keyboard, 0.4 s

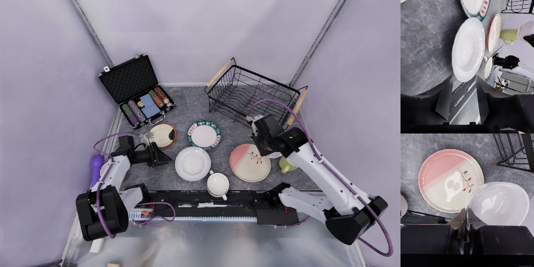R 251 681 301, 0 89 45, 92 -18 36, 6. L -180 760 285, 78 52 34, 55 -83 -1, 39. Camera 851, -2 87 49, 100 3 0

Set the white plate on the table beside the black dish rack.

R> x6 L> a1
